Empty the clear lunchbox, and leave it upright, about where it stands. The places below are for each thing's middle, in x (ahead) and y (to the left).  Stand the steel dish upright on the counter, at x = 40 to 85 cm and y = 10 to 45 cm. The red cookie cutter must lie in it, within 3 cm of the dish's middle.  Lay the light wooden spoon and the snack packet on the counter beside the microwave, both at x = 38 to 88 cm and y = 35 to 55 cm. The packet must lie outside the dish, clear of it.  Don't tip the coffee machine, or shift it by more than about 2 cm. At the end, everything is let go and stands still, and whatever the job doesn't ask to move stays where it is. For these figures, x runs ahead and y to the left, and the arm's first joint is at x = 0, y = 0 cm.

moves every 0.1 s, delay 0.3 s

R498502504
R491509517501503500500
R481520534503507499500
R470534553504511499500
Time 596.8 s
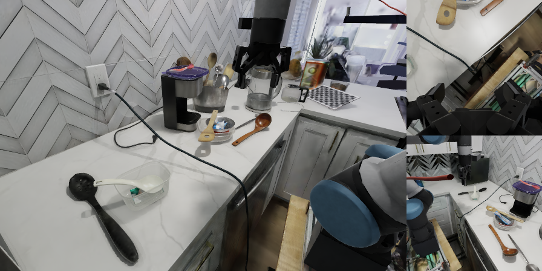C531 R537537380500600499598500519085

R460550570506515499500
R452565581507518499500
R448578585508520499500
R447587583509521500500
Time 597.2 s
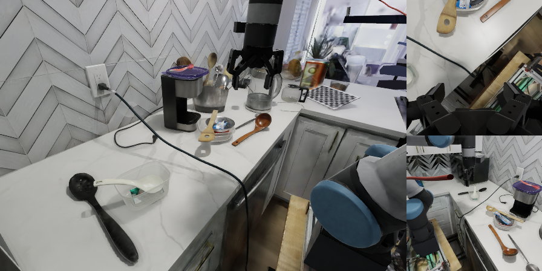C531 R535540385500600501599500516085

R460570561507516500500
R463572554507515500500
R468570545506514500500
R472567538505513500500
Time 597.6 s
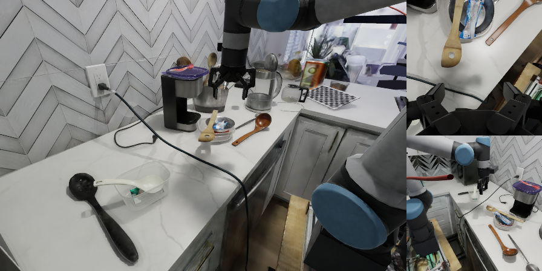C531 R522557407501600508600499499085

R478556529504511500500
R485540518503507500500
R492525509501504500500
R496515503
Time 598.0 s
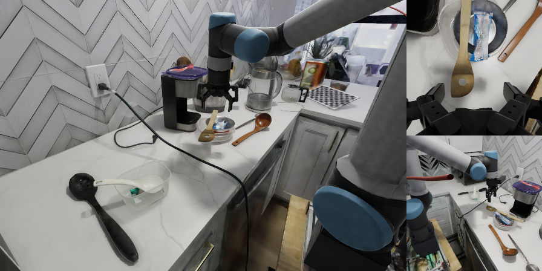C531 R514573420502599514599500487085

R499509500
R500506499
R500505498
R500504498
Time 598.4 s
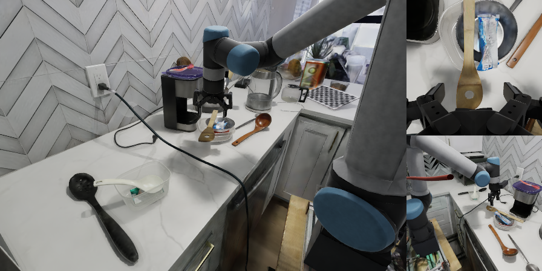C531 R511580424502599516598501482085

R500503498
R500502498
hold
hold
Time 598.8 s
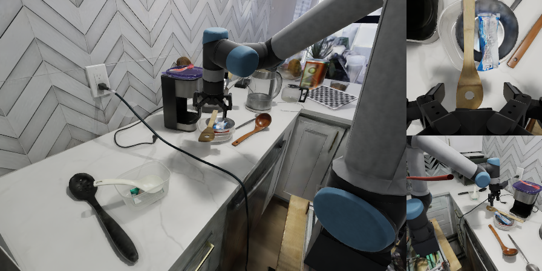C531 R511581424503599515598500482085

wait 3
R498503498499500500495
R497508495497500501495
R495512492495501501495
R494516490494501501490
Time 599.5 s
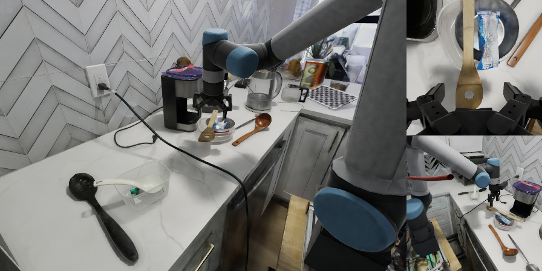C531 R511582423503599515598500482085

R493518488493501501500
R493519488493501501500
R493519488493501501500
R493520488493500501504
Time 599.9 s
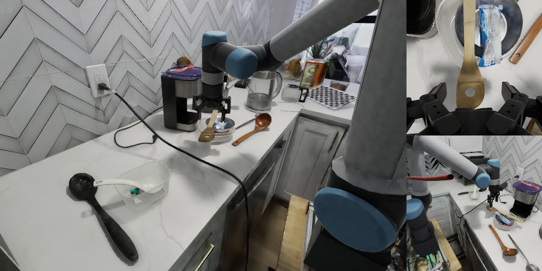C531 R510584421502599512598500481080

R494520489493500501505
R494521489493500501505
R495522491494500501505
R496522492495501501500
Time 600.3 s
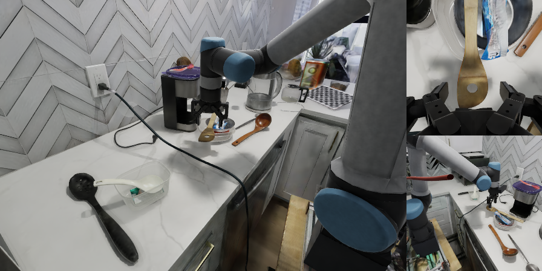C531 R508588419501600506598500481075

R497522495497501500500
R498522497
R499519498
R500516499
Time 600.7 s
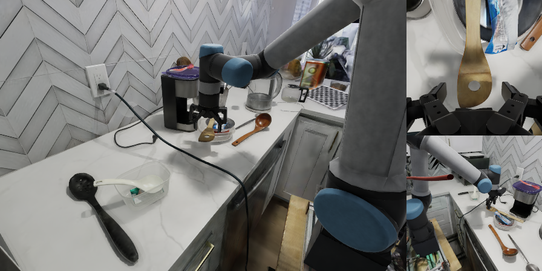C531 R507593416500600501598500481080

R500512499
R500509500
R500506500500500500490
R500503500500500500490
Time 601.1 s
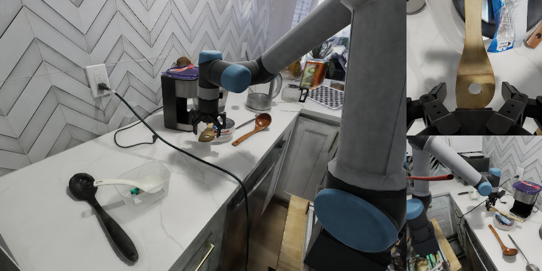C531 R506598416500600500598500480080

R500501500500500500460
R500501500500500500460
R500500500500500500460
R500500500500500500460
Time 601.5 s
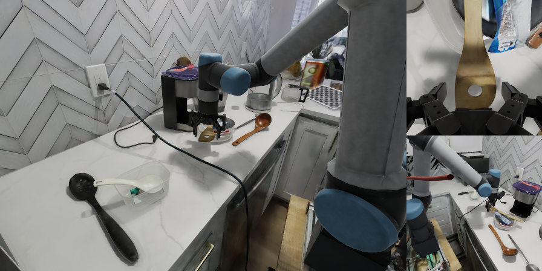C531 R506599416500600500598500480077

R500500500500500500460
R500500500500500500460
R500500500500500500460
R500500500500500500460
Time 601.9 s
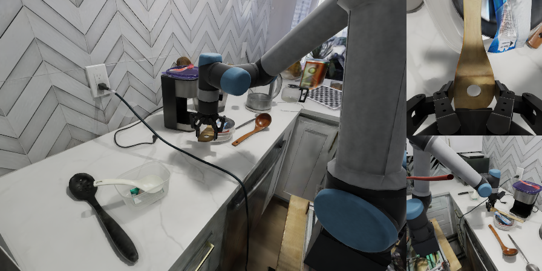C531 R506599416500600500598500480057

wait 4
R500495500
R500489500
R500484500
R500479501
R499476501
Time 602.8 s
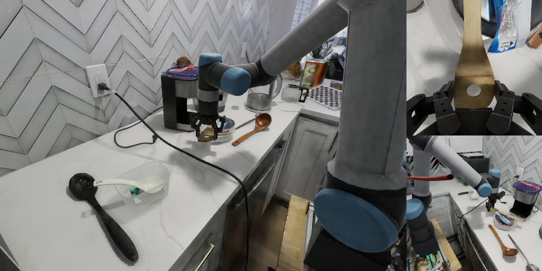C531 R506599416500600500598500480057

R499474502
R499473502
R499472502
R499478502
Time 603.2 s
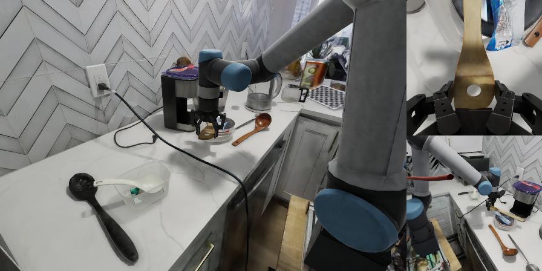C531 R507596415501600499598499480057

R499483502
R499488502
R499492502
R499494502
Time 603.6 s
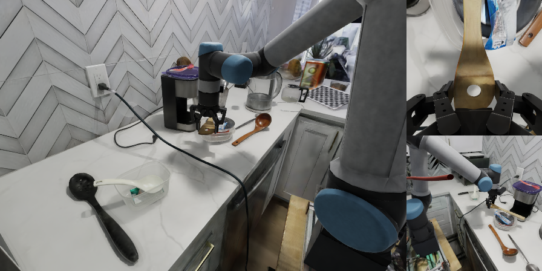C531 R507591415501600499598499480057

R499495502
R499495502
R499496502
R499498501
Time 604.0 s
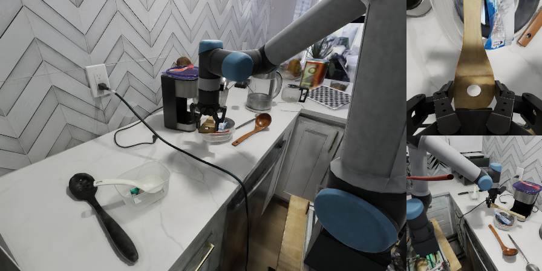C531 R507590415501600499598499480057

hold
hold
hold
hold
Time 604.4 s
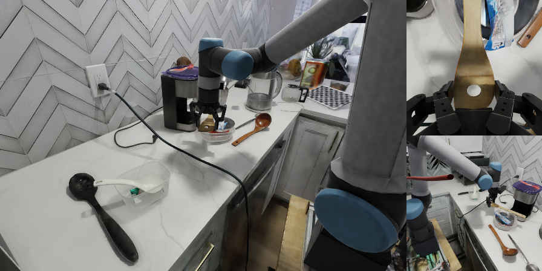C531 R506588416500600500598500480057

R499501499
R496499498500502500490
R492497497500504500490
R486494495500507500490
R479491493500510500490
R472489490499513500490
R466486487499517500490
R461484484499519500490
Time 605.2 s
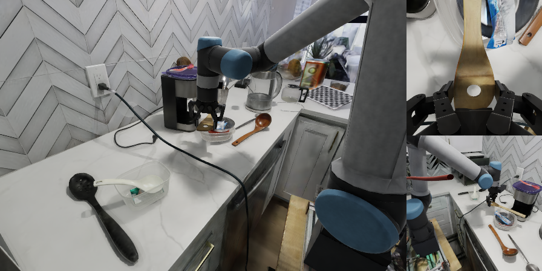C531 R504587415500600500597500477057

R456481480499522500490
R452479476500524500490
R449477472500526500490
R446475468500528500490
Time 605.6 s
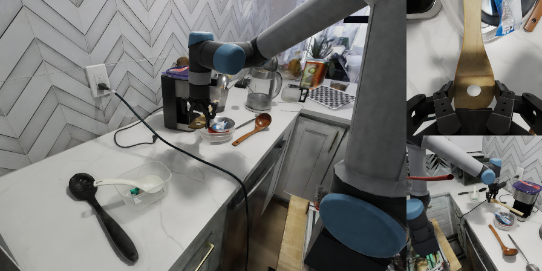C531 R497584413500600500594500465057

R444474464500529499490
R443472460499531499490
R443471456499531499490
R444470452499532499490
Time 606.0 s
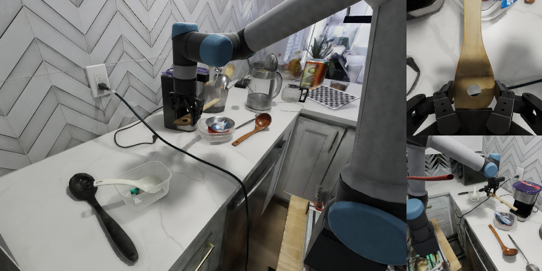C531 R485578407499600500584501446057

R445470448500532500490
R447470445500532500490
R449470443500532500490
R452471442500531500490
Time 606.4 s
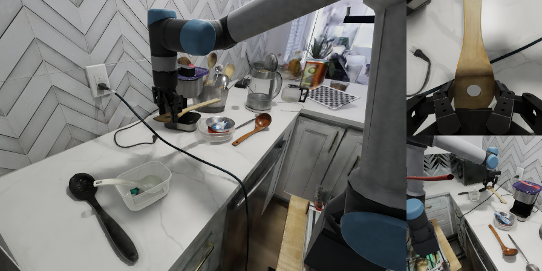C531 R472571398500600500570500428057

R456471442499530499490
R460472442499529499490
R463474444499527499490
R467476446500525499490
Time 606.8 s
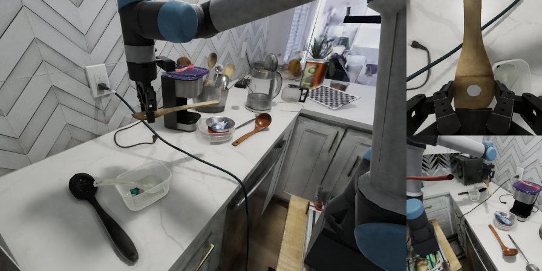C531 R458562384499600500545501411057

R471478449500523499490
R475480453500521499490
R479483458500519500490
R484486464500516500490
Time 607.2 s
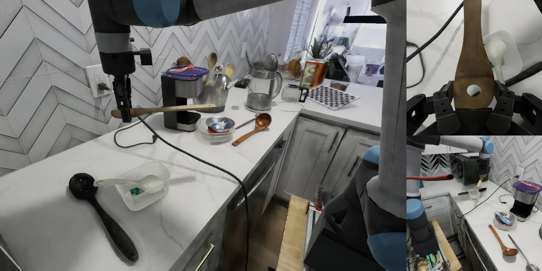C531 R449556372500600500526500403057

R487490471500512500490
R491494479500509499490
R494497486500505499490
R497500492500503499490
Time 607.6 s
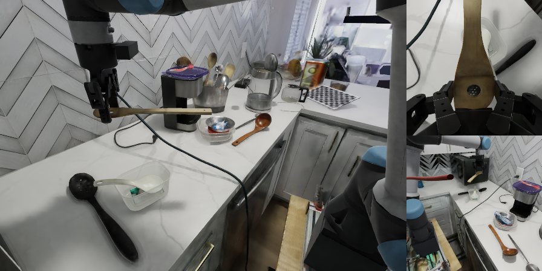C531 R443550360499600500507500400057

R499501496
R500502498
R500503500
R500503500
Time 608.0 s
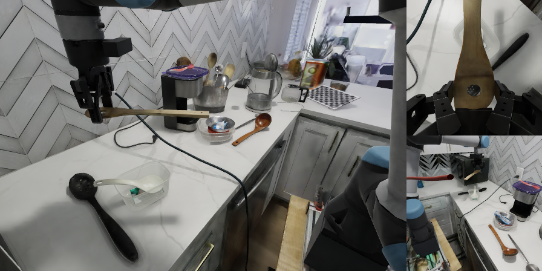C531 R441548356500600500502500400057

R500503500
R500502500
hold
hold
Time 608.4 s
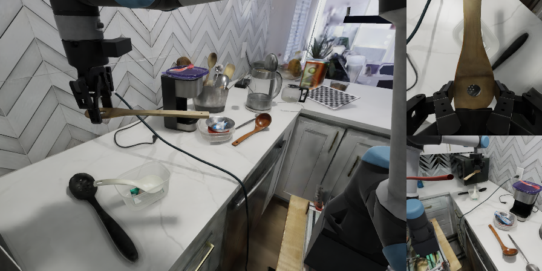C531 R441549356500600500501500400057

hold
R495502501500501500490
R480508502500504500490
R460518503500509500490
R436531503500515500490
R415548502500520500490
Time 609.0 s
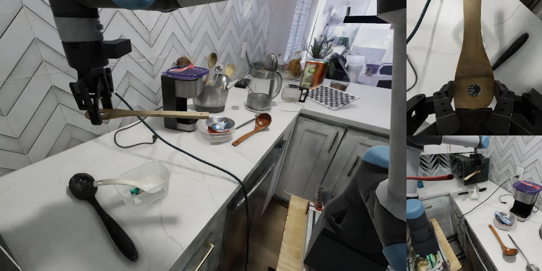C531 R441549356500600500501500400057

R399565499500524500490
R391582495500528500490
R415568494500522501490
R417578490500523501490
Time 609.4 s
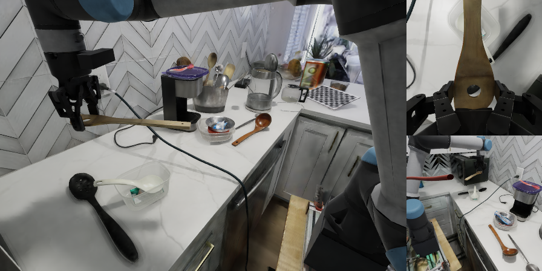C531 R427556357500600500490500400057

R422586486500523501490
R424595482500524500490
R431597480500524500490
R443589480500521500490
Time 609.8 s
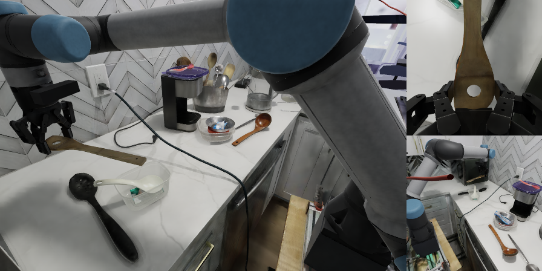C531 R404574356500600500470500405057

R460570483500516500490
R475547488500511500490
R486528493500506500490
R493515496500503500490
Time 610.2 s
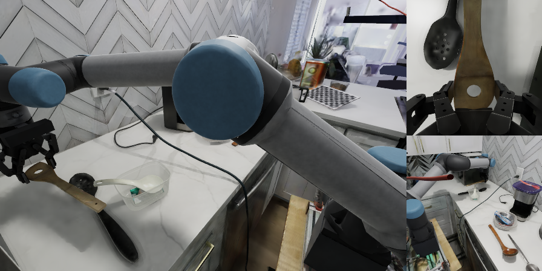C531 R387596352500600500452500412057

R497507498
R499503499
hold
hold
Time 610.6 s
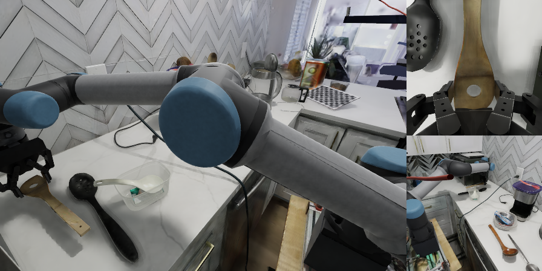C531 R382605350500600500446501416057

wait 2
R500505500
R500510500
R500514500
R500518500
R501518500
